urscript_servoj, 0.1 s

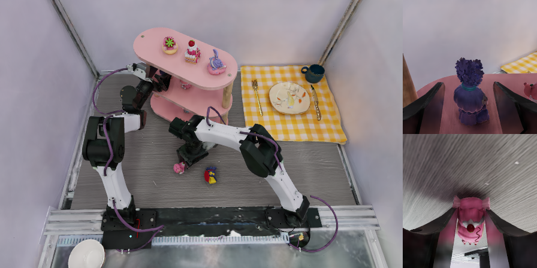R joints 55 130 105 -62 -5 111, 220 100 24, -5 8 -100, -82 -58 -1, 32. L joints -5 113 61 72 27 -9, 532 178 248, 80 -52 31, -54 -84 0, 60. Camera -174 26 955, 50 0 -87, -1 -100 -1
servoj([0.9616, 2.2744, 1.8247, -1.0838, -0.0787, 1.9290]) # right
rq_move(161) # right
servoj([-0.0942, 1.9646, 1.0601, 1.2546, 0.4646, -0.1593]) # left
rq_move(80) # left

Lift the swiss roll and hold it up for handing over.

servoj([0.9594, 2.2728, 1.8306, -1.0955, -0.0787, 1.9268]) # right
rq_move(255) # right
servoj([-0.0914, 1.9568, 1.0509, 1.2513, 0.4684, -0.1596]) # left
rq_move(76) # left
